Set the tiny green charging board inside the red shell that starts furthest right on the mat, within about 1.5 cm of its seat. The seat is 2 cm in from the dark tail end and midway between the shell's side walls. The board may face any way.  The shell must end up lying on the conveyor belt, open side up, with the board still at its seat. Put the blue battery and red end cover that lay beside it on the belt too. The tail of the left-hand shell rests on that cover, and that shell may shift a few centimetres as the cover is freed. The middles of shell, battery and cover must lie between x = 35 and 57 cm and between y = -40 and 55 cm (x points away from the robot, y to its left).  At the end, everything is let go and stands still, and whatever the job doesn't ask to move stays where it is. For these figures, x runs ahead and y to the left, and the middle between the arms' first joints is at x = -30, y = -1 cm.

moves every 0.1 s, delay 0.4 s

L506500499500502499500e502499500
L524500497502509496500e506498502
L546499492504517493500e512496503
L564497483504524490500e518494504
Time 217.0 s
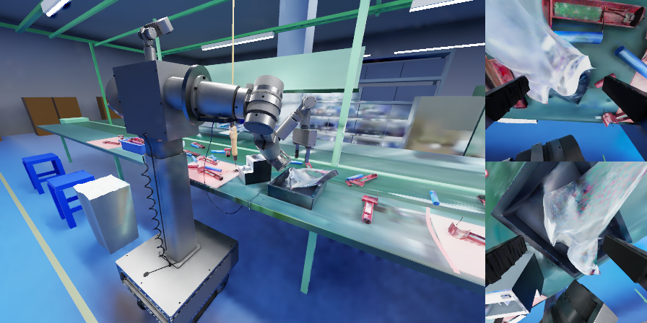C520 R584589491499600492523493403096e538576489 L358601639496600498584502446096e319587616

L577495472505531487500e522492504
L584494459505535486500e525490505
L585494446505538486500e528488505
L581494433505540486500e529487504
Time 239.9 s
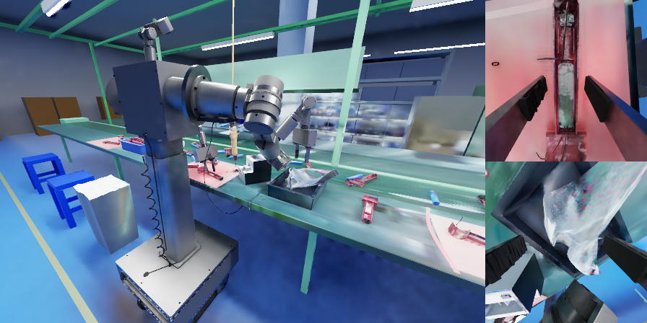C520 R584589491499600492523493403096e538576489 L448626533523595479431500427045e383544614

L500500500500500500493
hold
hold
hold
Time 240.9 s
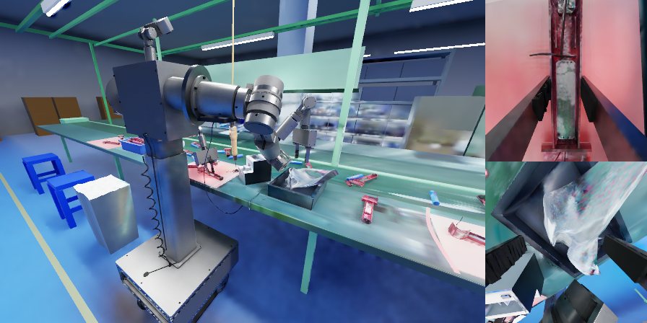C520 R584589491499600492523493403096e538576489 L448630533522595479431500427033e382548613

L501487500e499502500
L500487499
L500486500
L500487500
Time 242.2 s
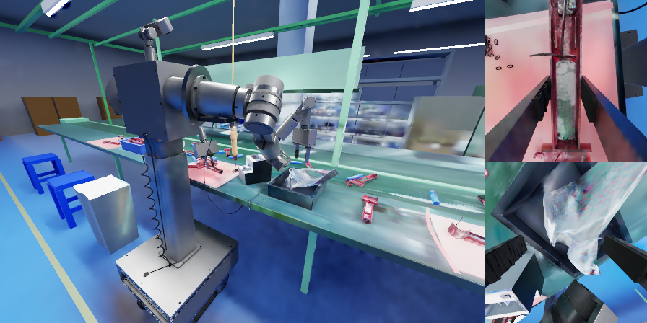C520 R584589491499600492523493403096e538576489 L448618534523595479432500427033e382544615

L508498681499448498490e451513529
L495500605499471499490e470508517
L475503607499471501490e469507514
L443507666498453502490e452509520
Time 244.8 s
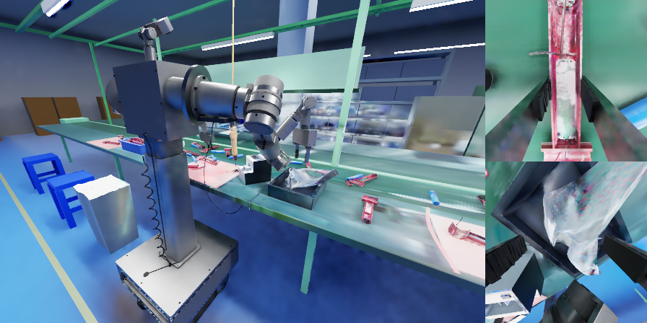C520 R584589491499600492523493403096e538576489 L421630692518595525581500441033e336558636

L500488500
L500486500
L500486500
L501486501
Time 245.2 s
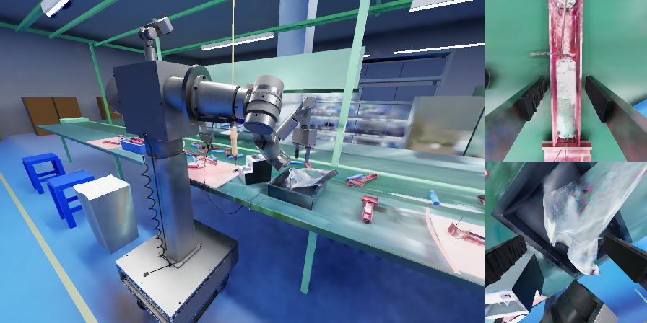C520 R584589491499600492523493403096e538576489 L421630692518595525581500441050e336558636

L501488501
L500488500
L500487500
L500486500
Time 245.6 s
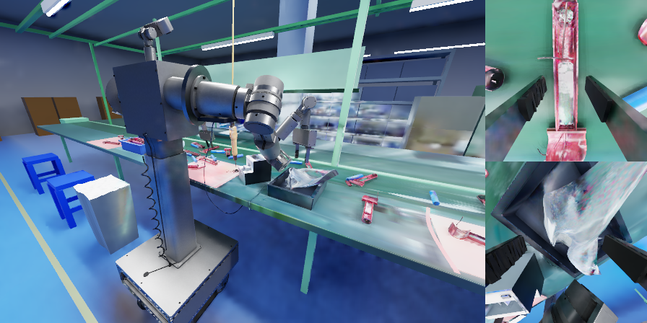C520 R584589491499600492523493403096e538576489 L421624692518595525581500441050e336556637

L500486500
L501489501
L501495501
hold
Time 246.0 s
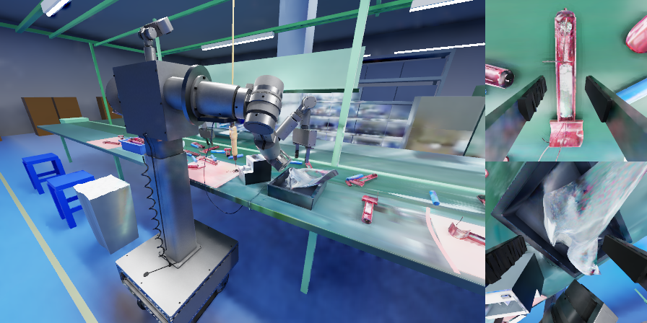C520 R584589491499600492523493403096e538576489 L421620692518595525581500441050e336554638

hold
hold
L503500494e500501499
L513501479500502500500e504502498
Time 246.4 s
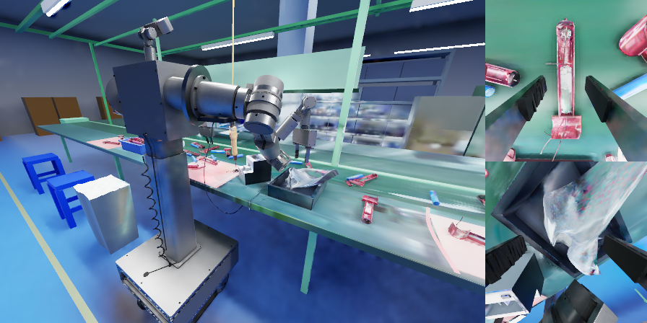C520 R584589491499600492523493403096e538576489 L421615692518595525581500441050e336552639

L524502460500503501500e510503496
L531503441499504501500e515503494
L533505423499505501500e518504492
L530506410499506502500e521505490
L525507399499507502500e523506488
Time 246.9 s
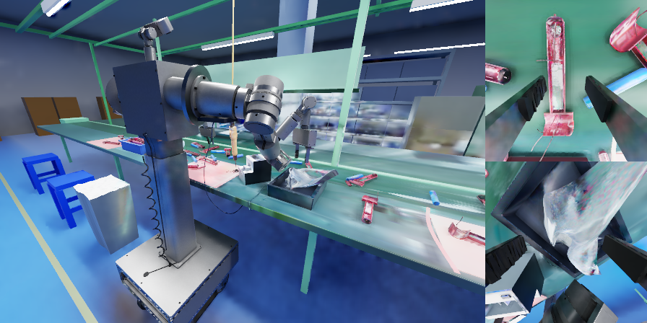C520 R584589491499600492523493403096e538576489 L424615688518595524580500440050e336553638

L516508393499507501500e524506487
L504508392499507501500e523506486
L493507396498507502500e524506485
L485505403498507502500e523505484
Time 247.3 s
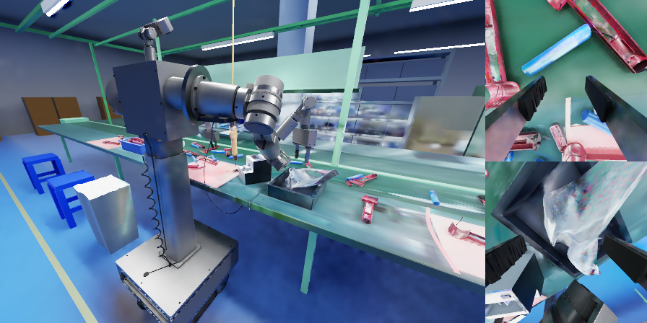C520 R584589491499600492523493403096e538576489 L438617655518596522576501435050e344554635

L479503415499507501500e520505485
L475503428499506500500e517504487
L476502443499504500500e513503489
L480501461499503501500e510503491
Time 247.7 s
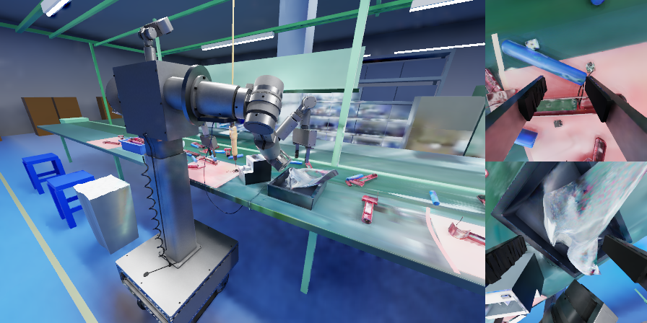C520 R584589491499600492523493403096e538576489 L440620608517597518569501428050e355557629

L488500478e505502495
L496500492e502501498
hold
hold
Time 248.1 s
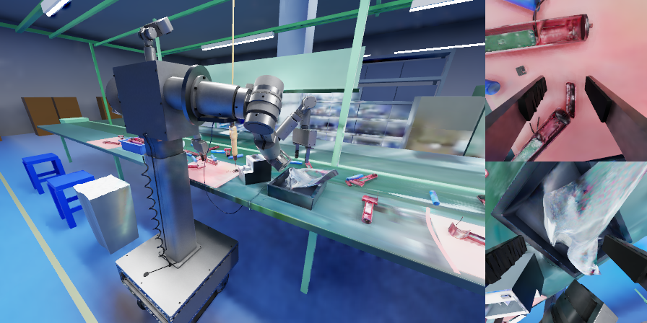C520 R584589491499600492523493403096e538576489 L429621574518597515563500422050e363559623

hold
hold
L500506500500500500484
L500512500500499500484
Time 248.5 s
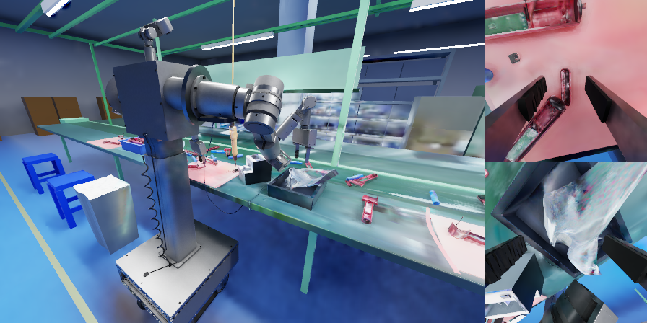C520 R584589491499600492523493403096e538576489 L427621570517597514562500422050e364559622

L499513500500498500495
L499510499e493516492
L499510500500499500493e492518491
L499513499499499500493
L500514499
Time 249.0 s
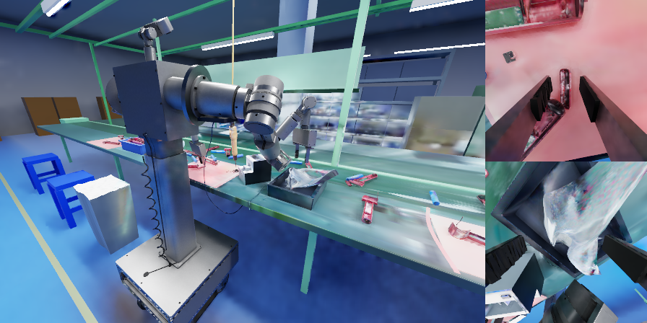C520 R584589491499600492523493403096e538576489 L427624570518597514563500422035e364560621

L500509500500500501493
L499504500500500501493e496511494
L500501500500500500491e495512493
L500501498500500500493
